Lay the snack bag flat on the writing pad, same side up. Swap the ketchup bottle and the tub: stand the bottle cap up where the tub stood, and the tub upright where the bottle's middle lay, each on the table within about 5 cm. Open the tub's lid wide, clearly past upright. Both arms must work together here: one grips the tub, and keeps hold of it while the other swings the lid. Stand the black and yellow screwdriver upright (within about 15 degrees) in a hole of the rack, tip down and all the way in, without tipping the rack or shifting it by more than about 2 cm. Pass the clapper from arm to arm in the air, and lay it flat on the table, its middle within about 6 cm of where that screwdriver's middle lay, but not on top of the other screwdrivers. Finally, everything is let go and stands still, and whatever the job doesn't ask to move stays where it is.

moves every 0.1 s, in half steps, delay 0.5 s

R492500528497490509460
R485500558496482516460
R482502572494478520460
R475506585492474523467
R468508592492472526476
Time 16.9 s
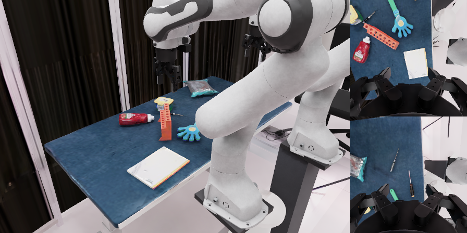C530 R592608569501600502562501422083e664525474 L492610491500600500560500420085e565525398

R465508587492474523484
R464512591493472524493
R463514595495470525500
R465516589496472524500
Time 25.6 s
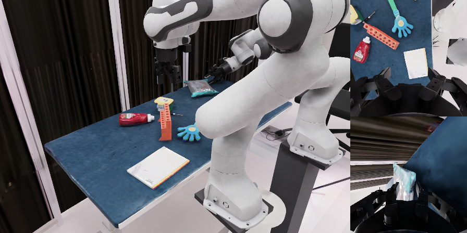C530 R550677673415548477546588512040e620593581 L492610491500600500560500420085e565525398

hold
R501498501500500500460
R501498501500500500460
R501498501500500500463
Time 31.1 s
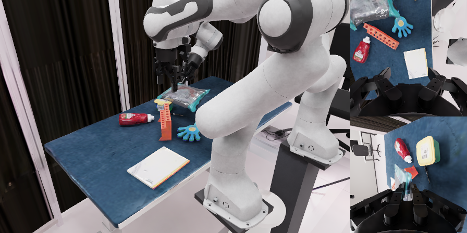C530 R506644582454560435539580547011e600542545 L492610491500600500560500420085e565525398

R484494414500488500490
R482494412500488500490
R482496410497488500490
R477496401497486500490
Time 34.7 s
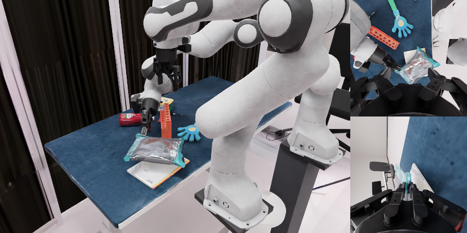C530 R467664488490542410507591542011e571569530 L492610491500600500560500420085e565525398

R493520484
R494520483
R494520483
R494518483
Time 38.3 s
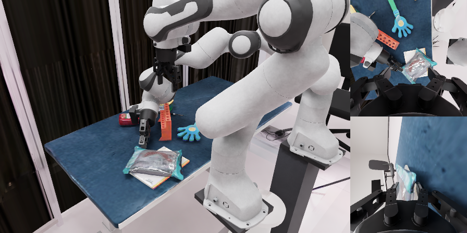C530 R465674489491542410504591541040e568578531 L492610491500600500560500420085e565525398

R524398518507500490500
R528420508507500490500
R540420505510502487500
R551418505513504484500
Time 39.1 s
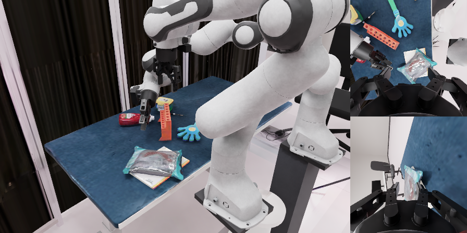C530 R464655502489543410503590543040e573568535 L492610491500600500560500420085e565525398

R586438526524514479500
R572452521520512483500
R584460523522516483500
R594472528525518483500
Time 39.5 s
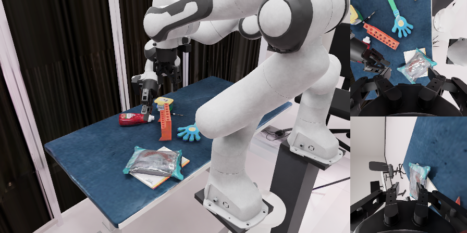C530 R468644503490548413507588547040e578557533 L492610491500600500560500420085e565525398

R606476532528520480500
R591480525522516483500
R594482528524518484500
R599486530524520484500
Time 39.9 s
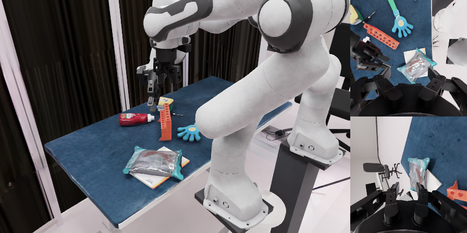C530 R476637506490556418514583554040e586546530 L492610491500600500560500420085e565525398

R608490536527522484500
R591490528521518487500
R594490528523520489500 L487500524500506500500
R598494529523522489500 L474500550500510500500
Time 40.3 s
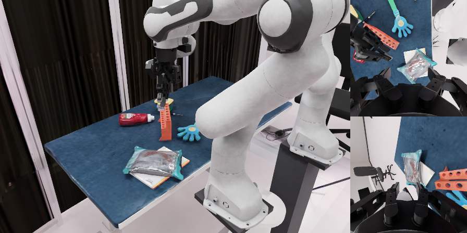C530 R487634510490565425523575562040e594536525 L492610491500600500560500420085e565525398

R609496535525524486500 L461500574500516500500
R591494528520520489500 L462502570499514499500
R594492528521522490500 L458512577499516499500
R596494530523524491500 L455520582499518499500
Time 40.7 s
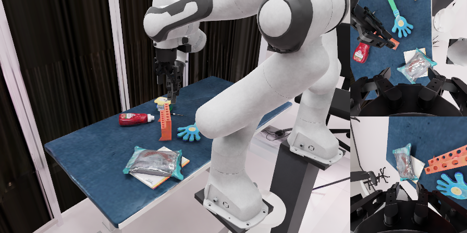C530 R497634515489573433531567568040e603529521 L492610491500600500560500420085e564525399

R606496535524526490500 L451524589499520499500
R591494528520522491500 L458522574499516499500
R592492529521522493500 L457528575499516499500
R595492532523524494500 L455534577499516499500
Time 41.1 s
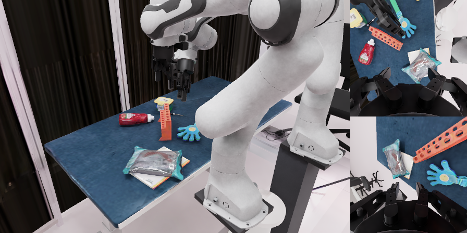C530 R508635519489580442538558572040e612524516 L488609499499600501556501417085e559522404

R605494536524528493500 L453540582499518499500
R589494526520524494500 L461534568499514499500
R571492539523522500500 L458542571499516499500
R550492552525520503500 L455546577500516500500
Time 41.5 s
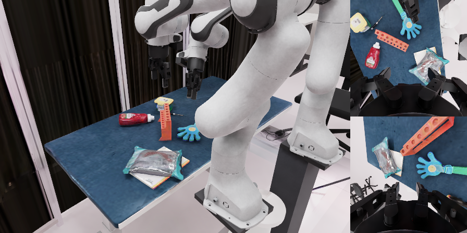C530 R521635525488587453547547575040e622520510 L482612509500600500549501413085e551518415

R539494563528518505500 L453552582500518500500
R512496571528514508500 L450558585500518500500
R488500575527510513500 L450562585500518500500
R469502577526506514500 L450564585500518500500
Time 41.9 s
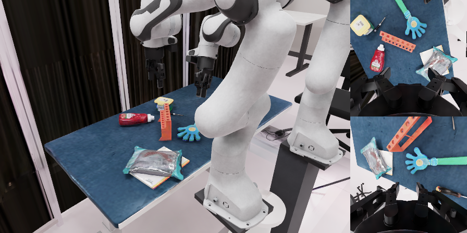C530 R530635530486592464553538576040e630518506 L478617518500600500543500410085e544517425

R474504555518504510500 L459550567500514500500
R467512560518502510500 L461552565500514500500
R454518567518500510500 L461556568500514500500
R443520578521498513500 L458562574501516501500
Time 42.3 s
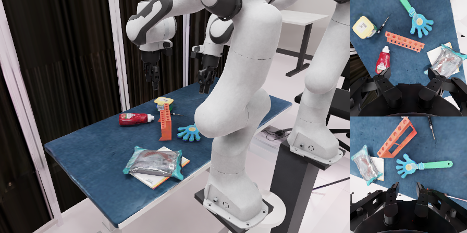C530 R530634541480596478554529579040e633517504 L472624527500600500536500407085e536518435

R454518564516498510500 L465552561501512501500
R451522567517498508500 L465560561500512500500
R448526573518498510500 L465564561500512500500
R440528581523498511500 L461572565501514501500
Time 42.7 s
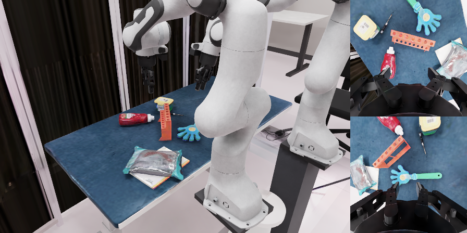C530 R526635548475596488552524582040e631518506 L469631534500600499531499405085e530520444

R452524565517498508500 L468560555501512501500
R452534565516498507500 L471568553501512501500
R452540568517498508500 L472574551501510501500
R447548577520498511500 L471582555501510501500
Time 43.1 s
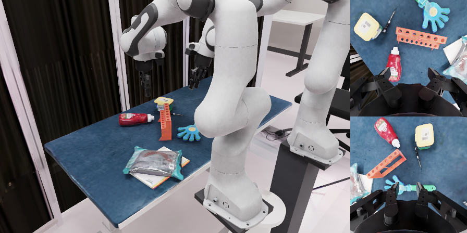C530 R519637556470595497549518585040e625519510 L465638541501600499526499404085e525523452

R459542564514500508500 L475568545501510501500
R465556561513500507500 L475574545501510501500
R467564560514500506500 L475578545501510501500
R467572560514500506500 L473582547501510501500
